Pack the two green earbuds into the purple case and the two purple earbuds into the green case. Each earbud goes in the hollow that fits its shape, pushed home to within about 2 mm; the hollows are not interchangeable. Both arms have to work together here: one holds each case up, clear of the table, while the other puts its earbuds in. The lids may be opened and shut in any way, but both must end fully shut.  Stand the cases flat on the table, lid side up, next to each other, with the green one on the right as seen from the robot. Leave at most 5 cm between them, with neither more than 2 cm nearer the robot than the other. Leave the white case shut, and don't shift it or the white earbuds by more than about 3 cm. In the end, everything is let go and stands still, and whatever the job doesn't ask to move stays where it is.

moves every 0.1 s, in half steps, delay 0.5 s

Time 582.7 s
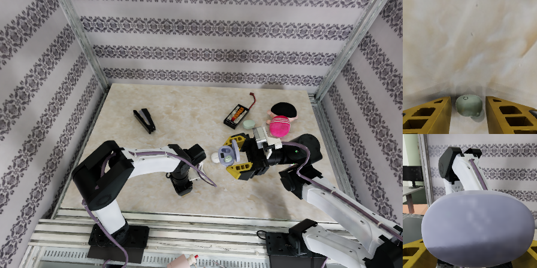C555 R514624317402489486486498599058 L482709328499600500547501412026

L502496500500500500495
L502496500500500500508
L502496500
L502496502
L502496502
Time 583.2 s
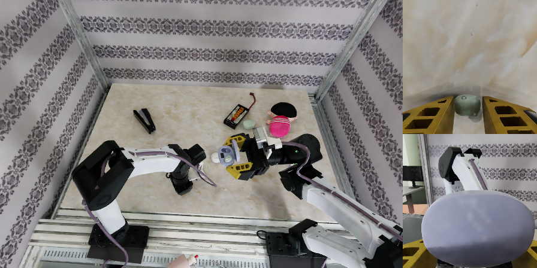C555 R514624317402489486486498599058 L482709328499600500547501412022

L502498502
hold
hold
hold
L502486500
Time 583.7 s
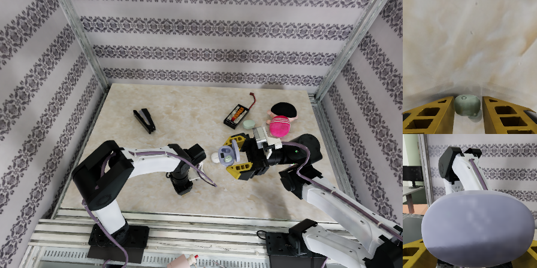C555 R514624317402489486486498599058 L482708328498600499547500412022

L502472500
L504456502500492498500
L504450504500484500500
L508464506498464502500
L512482505496444502500
L522498509496416504500
L531508515494396504500
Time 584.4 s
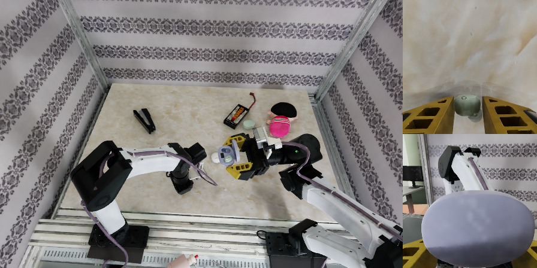C555 R514624317402489486486498599058 L483706329499600500547501412022

L539516520492378504500
L539522522492368504500
L537524520490362504500
L539524520492360504500
L539526520490358504500
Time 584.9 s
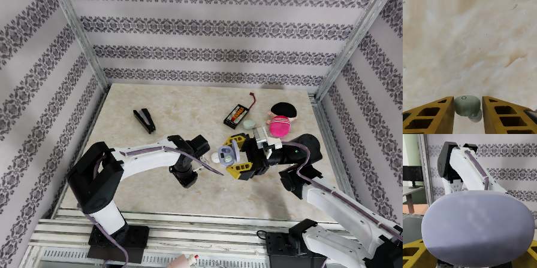C555 R514624317402489486486498599058 L487697332502600503568501427022

L539528518490358506500
L539530518490356504500
L539532516490356506500
L529538511490374506500
L520546507490392506500
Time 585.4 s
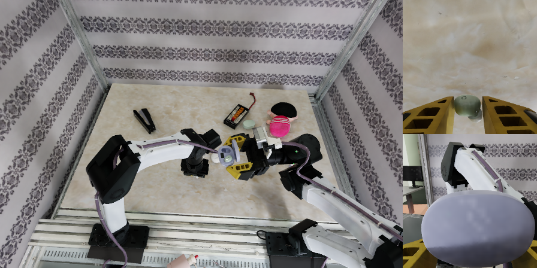C555 R514624317402489486486498599058 L497697339502600503600498503022

L504558498490426508500
L498568496490454508500
L496568496492476506500
L496566496494486506500
L494558494494490506500
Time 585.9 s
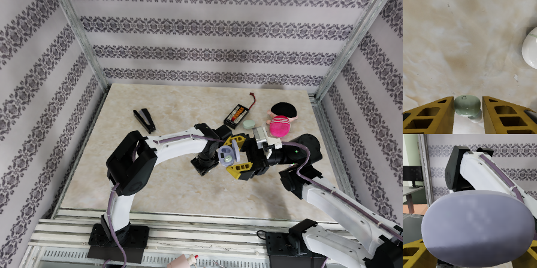C555 R514624317402489486486498599058 L506698343503600503574496567022

L492554492494494506500
L490550490492494506500
L488548491492496506500
L488546491492496508500
L488546491492496508500
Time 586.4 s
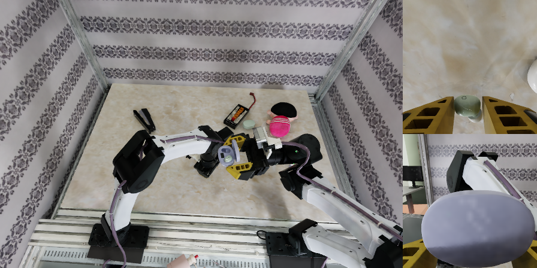C555 R514624317402489486486498599058 L507702343502600502556498582022

L490540490492496506500
L492524494496498504500
L498506498
hold
hold
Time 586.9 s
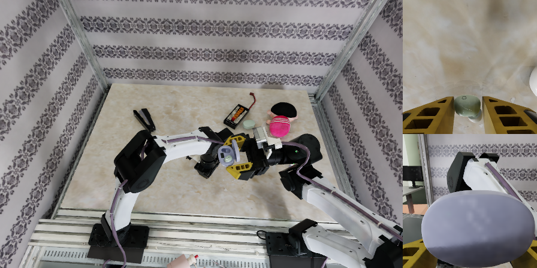C555 R514624317402489486486498599058 L507705343501600501555498583022

L500498500500500500514
L500498500500500500513
L500496500500500500508
L500492500
L500478500
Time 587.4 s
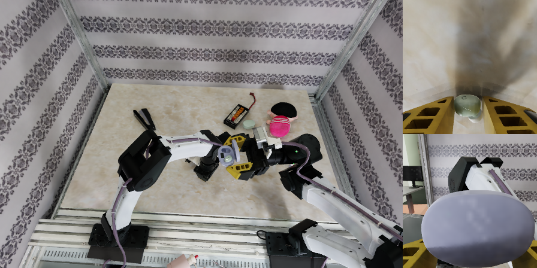C555 R514624317402489486486498599058 L506709342498600499554502584022

L500464500
L498456500496516496500
L498446500494528494500
L496444502489548488500
L496440504487562485500
L492438506485578479500
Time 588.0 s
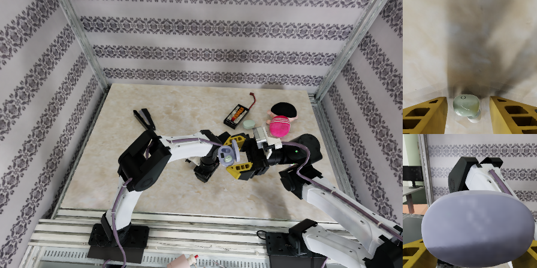C555 R514624317402489486486498599058 L506709342498600499554502584034

L490436506485590473500
L490436502486608463500
L492434498486620457500
L494432498490626446500
L498430500495628438500
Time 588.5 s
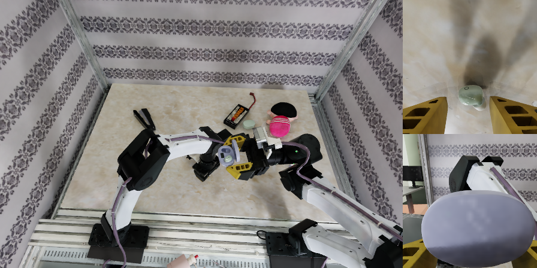C555 R514624317402489486486498599058 L506706342501600492570505571034

L498440498501628430500
L498444498505626426500
L500450500512624419500
L500458498516622415500
L500468498524616409500
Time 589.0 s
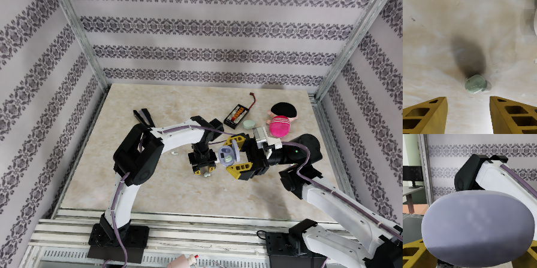C555 R514624317402489486486498599058 L503702343511597477598493518034

L498480496526612407500
L500492496534608404500
L506496506541602398500
L506508508549596396500
L507516512555590393500
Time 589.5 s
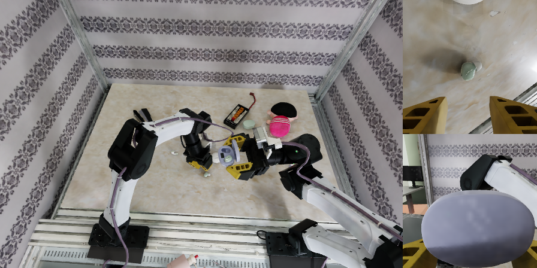C555 R514624317402489486486498599058 L502698345529589465575456452034

L507518514557580397500
L509516518559572401500
L511510516556558411500
L511504514550548422500
L511496512537534440500
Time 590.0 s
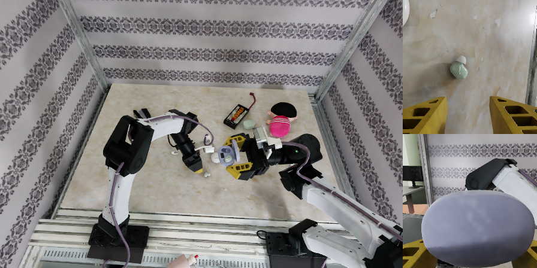C555 R514624317402489486486498599058 L500700344548576456506447416034

L509492512528524453500
L506490508517514467500
L504488506509508476500
L504488504503504482500
L504490502499500486500
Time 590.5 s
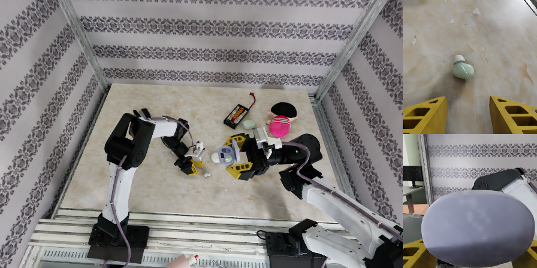C555 R514624317402489486486498599058 L499705346563562454455482413034

L502490502497500488500
L502490502497498488500
L500492502498498490500
L500494500498498494500
L500496498
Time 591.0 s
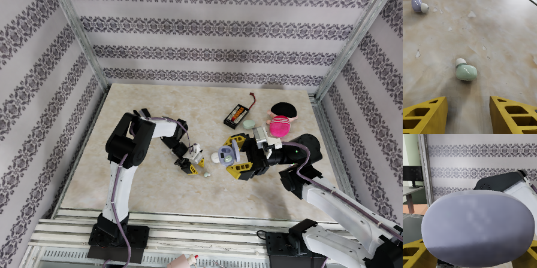C555 R514624317402489486486498599058 L500705346567559454445497416034

hold
hold
hold
L508506494500502502500
L516510489500504500500
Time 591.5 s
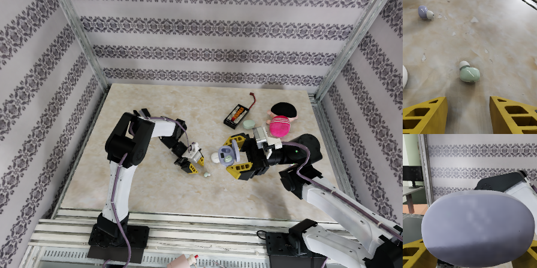C555 R514624317402489486486498599058 L500704347570555455446500416034

L521514487500506500500
L525514485500506502500
L527512483500508502500
L525510487500506502500
L522510489
L522508493500504502500
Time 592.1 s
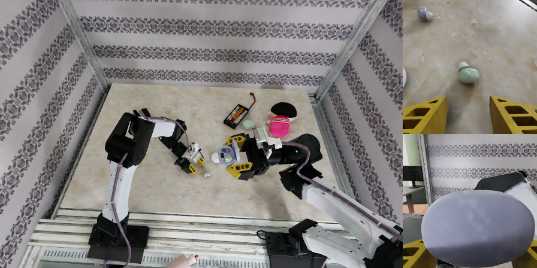C555 R514624317402489486486498599058 L500705347570555455446500416034

L524506493
L520506493
L518502497
L514500501
L512502501
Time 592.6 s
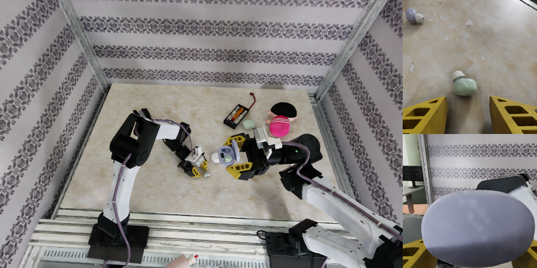C555 R514624317402489486486498599058 L503707344568555452442500418034

L510502500
L510502500
L510502502
L506502502
L502502504
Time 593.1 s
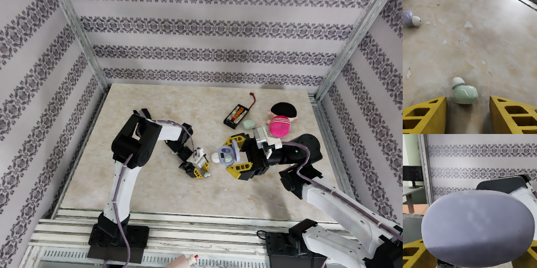C555 R514624317402489486486498599058 L504707343568554451441500419034

L500502506
L500502506
L500502504
hold
hold
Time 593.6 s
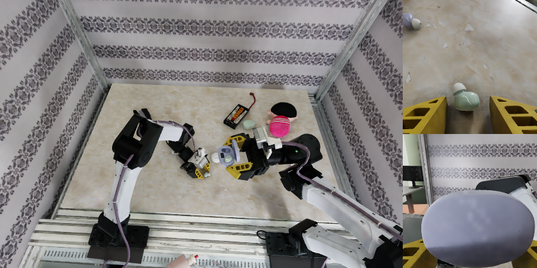C555 R514624317402489486486498599058 L506707342568554450442499419034

hold
L498502500502502500495
L500502498502502500495
L500502496502502500495
L500502496500502500495
L498502496500502500495
L498502494500502500495
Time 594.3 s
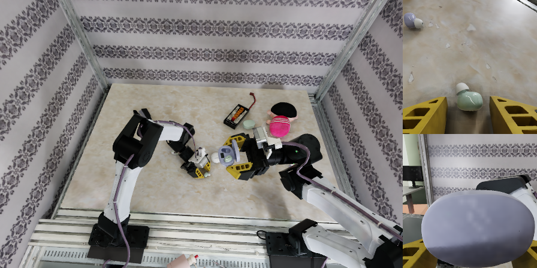C555 R514624317402489486486498599058 L506707343568554451442499419033

L498502494498500500495
L498502494498500500495
L498502492498500502495
L498502492498500502495
L498502492498500502495
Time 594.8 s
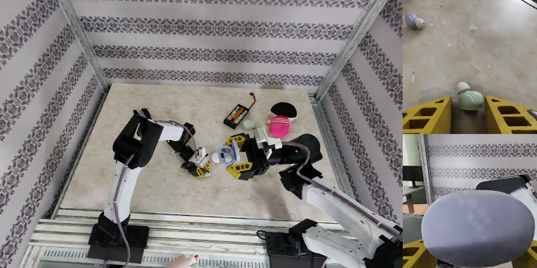C555 R514624317402489486486498599058 L506707343568555451441500419024

L496502492498500502495
L496502492498500502508
L498500492
L498502494
L498502496
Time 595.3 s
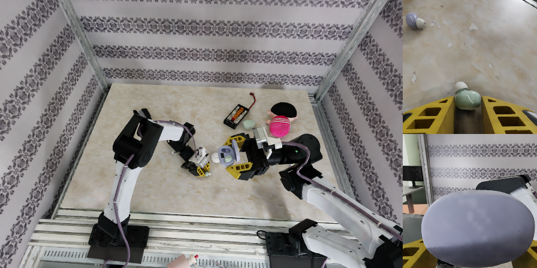C555 R514624317402489486486498599058 L506707343568555451441500419020

L496502498
hold
L498490498
L498478498
L494456496496498506500
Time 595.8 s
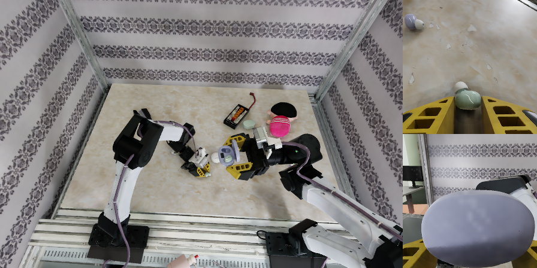C555 R514624317402489486486498599058 L506707343568554451442500419020

L490434496494494508500
L482414495485482517500
L476398497477472519500
R494510504500498498500 L461382490459454532500
R488520507500496498500 L449374484446438543500
R473552517500488496500 L441368479434424551500
R461576522504482496500 L439362477428416555500
R453600520508476496500 L445364471424412556500
R450610510512474495500 L448370462420410556500
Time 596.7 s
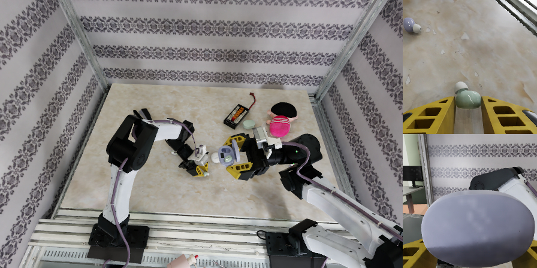C555 R514624317402489486486498599058 L504700340565558451447488416020

R456604498516472499500 L454376454418408554500
R462598492518472501500 L458378452418404552500
R469582487518476503500 L466380450418402550500
R475562485520478505500 L472380449420400548500
R481530485522482509500 L484390459430410541500
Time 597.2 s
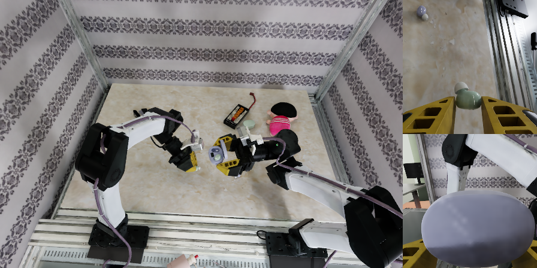C555 R508639325402493481480506598058 L495679336565563458496448415020

R485518487518484509500 L497398468441422533500
R491506484514488507500 L515422487463446520500
R495500484510492504500 L528444501478466509500
R497496484506492502500 L535458514492480500500
R497498486504494502500 L539466522500488496500
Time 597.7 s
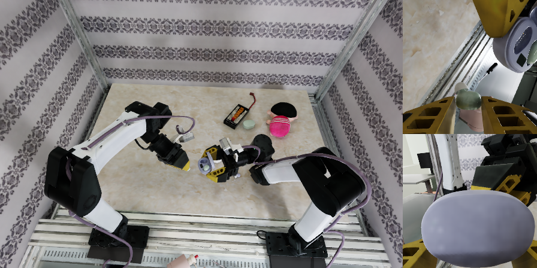C555 R501660327405496468468505595058 L487659326564568465560427468020

R497498486504494502500 L539478530504492494500
R495498486504494502500 L542486534508494492500
R497498488 L538486534512496489500
R498500492 L536484532513498487500
L527478529513498487500
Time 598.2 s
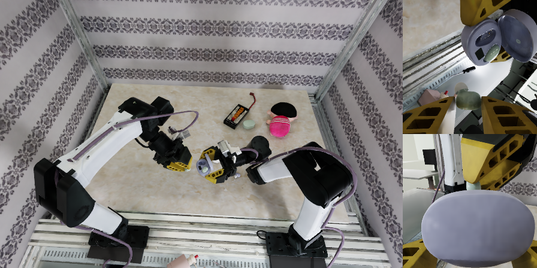C555 R500661326406496465465500594058 L491652323563570465573432496020

L521476527511498487500
L517476525511498487500
L517476525511498487500
L517476525513500487500
L517476525513500487500
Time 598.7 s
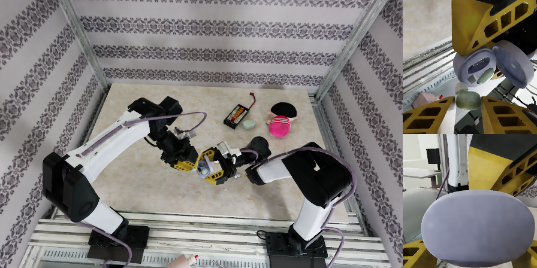C555 R500661324407496463463498593058 L495655324562570465575433498020

L517476523513500487500
L513482517510500490500
L504488506504500494500
R500502504 L500492500
R500502504 L500494496
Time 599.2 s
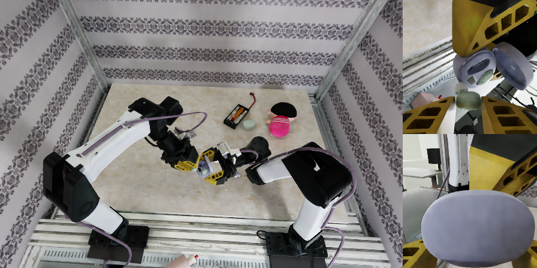C555 R500661324407496463463498593058 L495654325562570465575433499020

R500502504 L500494494
R500502504 L500496494
R500502504 L498496496
R500502504 L498498496
R500502504 L498498496
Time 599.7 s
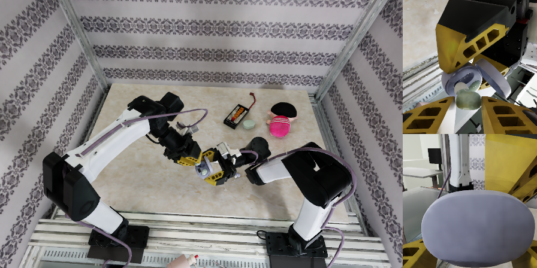C555 R499661324408496462462497593058 L497652328565570469572431494020

R500502504
hold
L502504496500500502500
L504510494500500504500
L504510494
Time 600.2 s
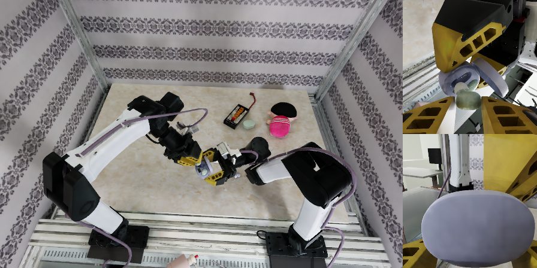C555 R499661324408496462462497593058 L497652328566569469571430495020

L504516494
L504520494498498506500
L502524496500498506500
L500528496498498506500
L498526496498498506500
L498522496500498506500
L498518496500498506500
L498518496500498506500
L498518496500498506500
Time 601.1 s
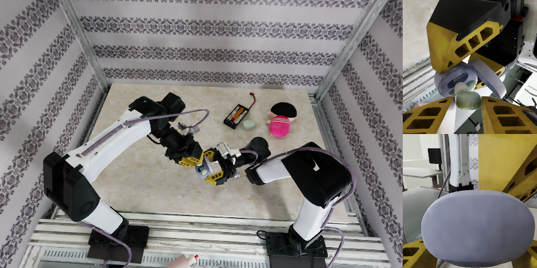C555 R499661324408496462462498593058 L498652327566569469571430495020

L496518496500500506500
L496514496
L496508500
L496506498
L496504498
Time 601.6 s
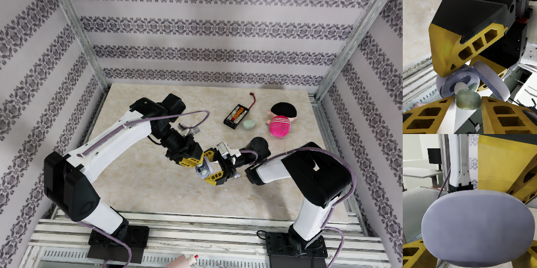C555 R499661324408496462462498593058 L499654327566569468571430495020

L496502496
L496500498
L496500498
hold
hold
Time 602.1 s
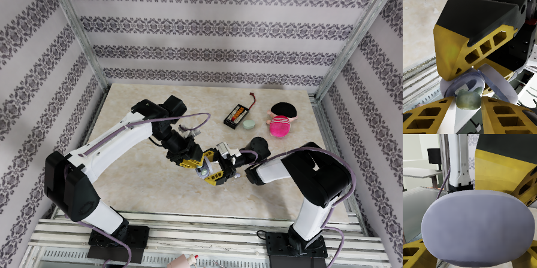C555 R499661324407496462462498593058 L499655327565570469572431495020

hold
L496500498500498502514
L496500496498498502507
L496500498
hold
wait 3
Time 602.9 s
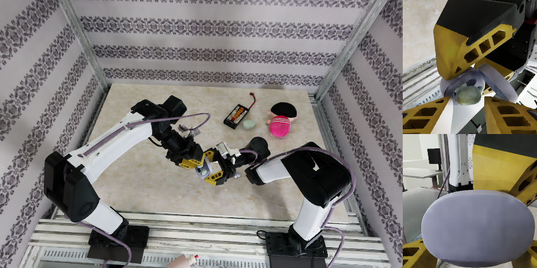C555 R499661324407496462462499593058 L498655327564570470572431494028

hold
hold
hold
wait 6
L506494496500502498495
L508490494500502498495
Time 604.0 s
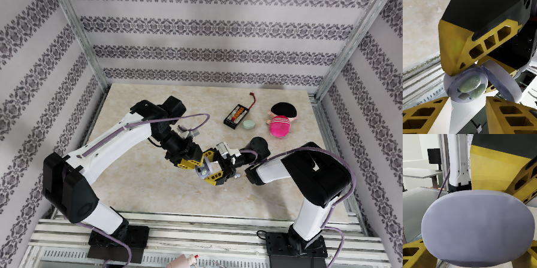C555 R499661324407496462462499593058 L498655327563571469573432495028

L512492491500500498495
L516494489502500498495
L516500491502502498495
L512504495504502498495
L508506500504500498495
L508508502506500496495
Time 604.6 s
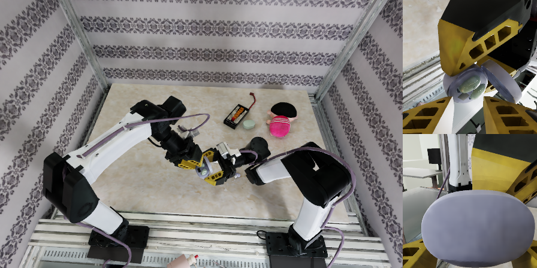C555 R499661324407496462462498593058 L498655326564571469573432496022

L504500500504502498495
L500492496504502498495
L488476491
L479462487506502496500
L475458485506502496500
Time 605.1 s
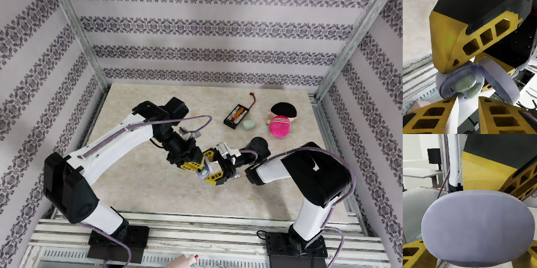C555 R499661324407496462462498593058 L499655325563571468574433497014

L475458485508502494500
L479466489510502494500
L486474493510504494500
L492478494510504494500
L494480498510504494500
